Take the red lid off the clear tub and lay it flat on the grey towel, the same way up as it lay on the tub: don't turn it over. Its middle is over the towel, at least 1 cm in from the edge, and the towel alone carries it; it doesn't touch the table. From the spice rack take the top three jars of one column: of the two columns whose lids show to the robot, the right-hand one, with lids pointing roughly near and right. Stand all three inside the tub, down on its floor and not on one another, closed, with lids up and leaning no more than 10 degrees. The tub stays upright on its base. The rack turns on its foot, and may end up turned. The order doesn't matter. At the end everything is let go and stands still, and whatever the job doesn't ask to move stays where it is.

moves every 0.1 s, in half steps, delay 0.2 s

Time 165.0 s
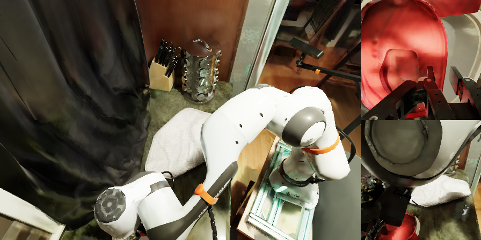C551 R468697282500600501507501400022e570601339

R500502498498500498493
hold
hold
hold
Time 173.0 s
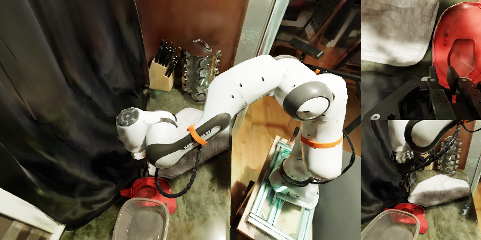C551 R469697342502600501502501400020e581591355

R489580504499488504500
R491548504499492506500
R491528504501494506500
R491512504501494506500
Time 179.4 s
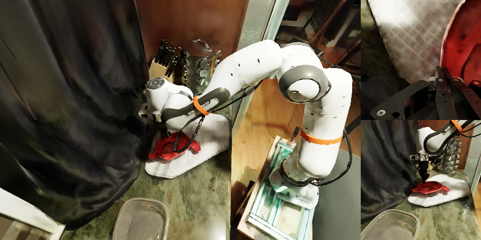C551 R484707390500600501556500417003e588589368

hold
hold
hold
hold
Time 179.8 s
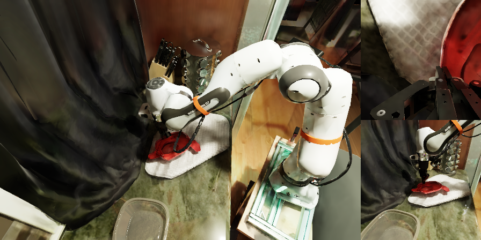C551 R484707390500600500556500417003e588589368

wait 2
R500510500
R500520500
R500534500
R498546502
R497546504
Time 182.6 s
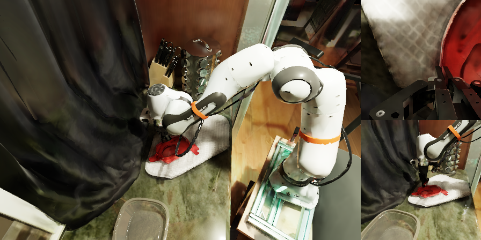C551 R483715390500600501556500417010e585592370

R502482500500500500508
R502470500
R507430503500504502500
R517396505500506502500
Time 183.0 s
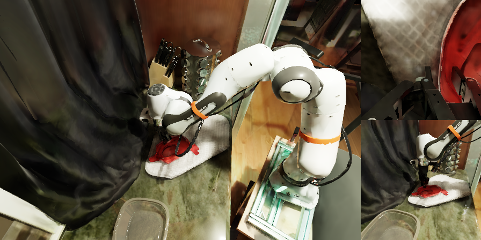C551 R483715390500600501556501417033e585591369

R545358521500518508500
R573334536501528516500
R602328552502540523500
R625334558501544525500
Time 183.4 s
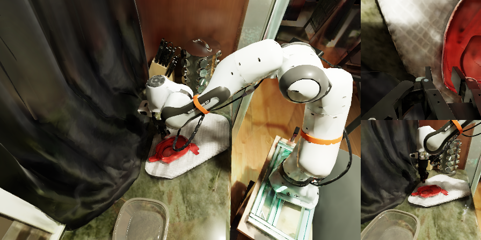C551 R482702393495600502552504415033e590587367

R638342559501548527500
R636350554503548529500
R633354552502550531500
R629358551504550531500
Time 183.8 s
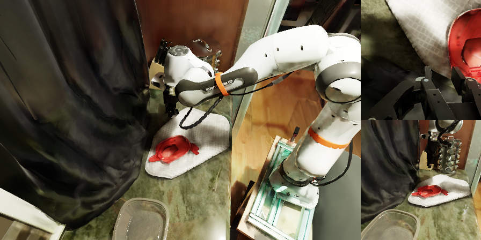C551 R493677404483598505531511406033e609578357

R624360552504550531500
R620362553504550533500
R617368561502552533500
R614374566502554535500
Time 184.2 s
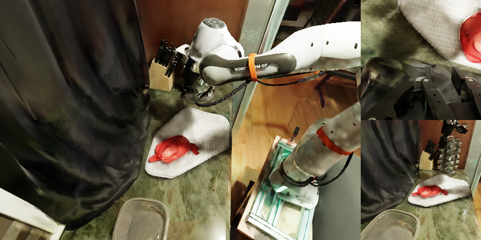C551 R508653415470594514504516401033e627575345

R608388584504558535500
R604398597504560535500
R592416617503564537500
R583430632503566539500
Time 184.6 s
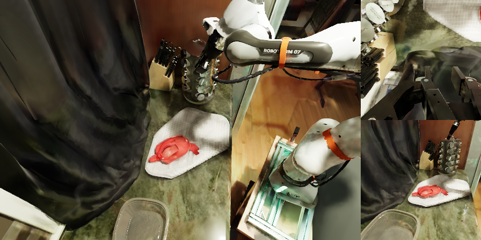C551 R523631429460588526473516405033e639576335

R571450642503566537500
R564466648503566537500
R546482635502558531500
R534494622501550527500
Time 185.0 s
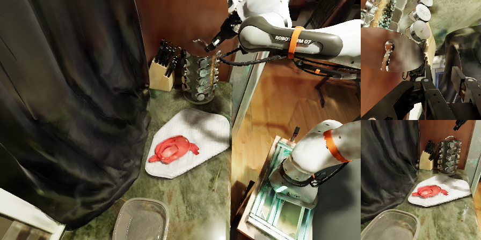C551 R535618450455578543440510420033e640577332

R517502593501536518500
R507502569502526511500
R500500541503516505500
R500498522502508500500
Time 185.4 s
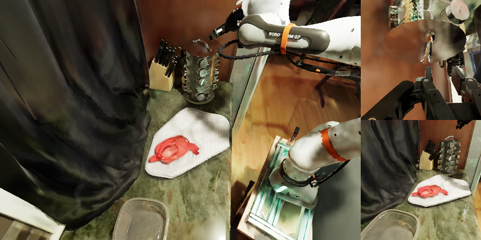C551 R541617467457572554422501438033e636576335

R500498510
R503498507
R503500507
R503502507
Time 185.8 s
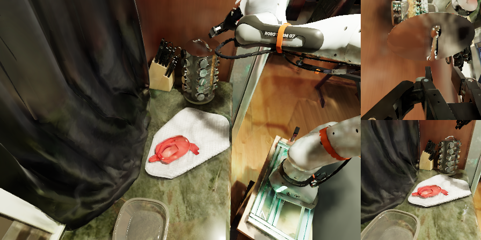C551 R540616470458571556419499441033e634575337

R503504505
R501504504
hold
hold
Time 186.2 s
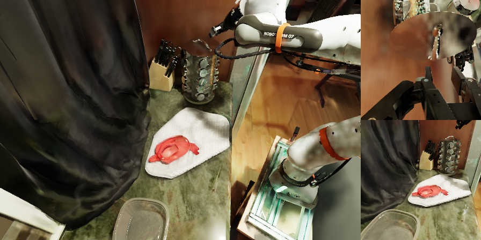C551 R541617471459571557419500441033e633575336

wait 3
R495506505
R488514512
R474532528
R462548542500498500500
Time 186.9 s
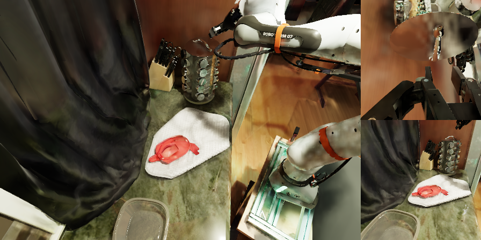C551 R541617471459571557419500442033e632575337

R456560551
R451564556
R456556551500498502500
R461546544
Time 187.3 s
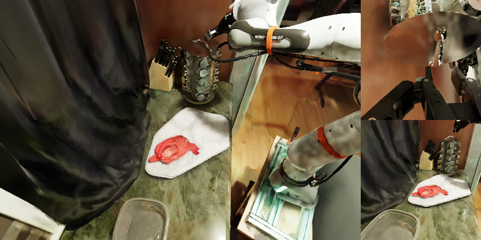C551 R537622475459571557419501441033e629575342

R471532533
R477522522
R484510511
R489502504
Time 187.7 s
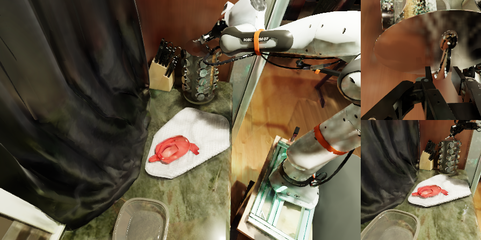C551 R532631482459571557419500441033e624575351

R494496499
R494496497
R496498497
R497500495
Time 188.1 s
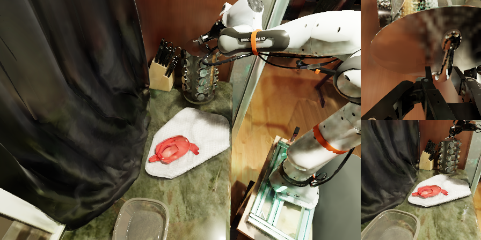C551 R530633484458571557419500441033e623575353

hold
hold
hold
hold
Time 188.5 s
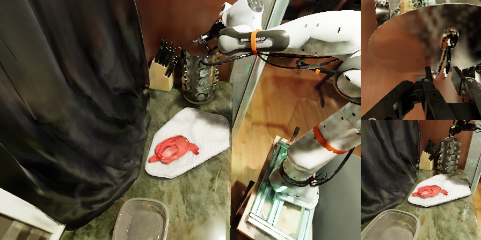C551 R530632483458571557420500441033e623575353

hold
hold
hold
hold
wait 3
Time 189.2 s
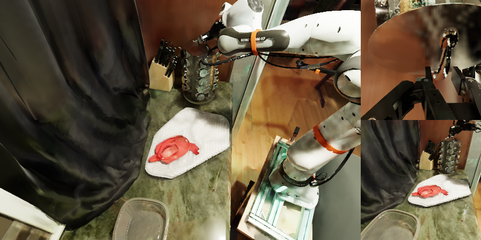C551 R530632483458571557420500441033e623575353

R502502498500500500468
R502500498500500500468
R502500498500500500472
R500500498500500500481
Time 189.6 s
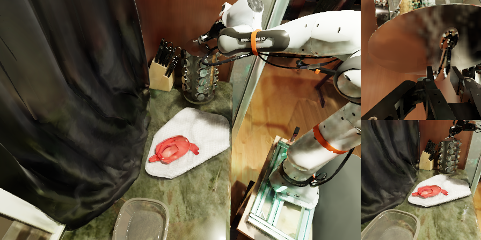C551 R530633483458571557420500441024e623575353

R502500500500500500486
R502500500500500500486
R502500500500500500486
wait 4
R502500500500504500490
R502500500500508500490
R502500500500518500490
R502500500500526500490
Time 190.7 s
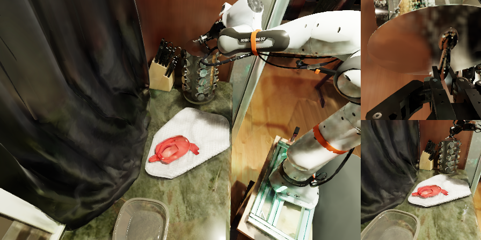C551 R530633483458571557420500441014e623575353

R502500502500536500490
R502500502500542500490
R502500502500548500490
R501500504498552500490
